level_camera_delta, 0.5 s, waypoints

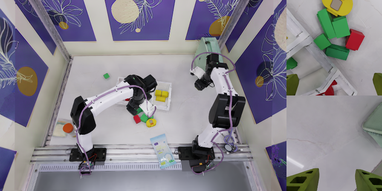R 353 811 550, 4 96 29, 74 -23 64, 40. L -25 796 394, 6 100 8, -67 10 -74, 86. Camera 946, -1 86 50, 100 1 0

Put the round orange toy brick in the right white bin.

R500500500500500500501 L568551450492560509501
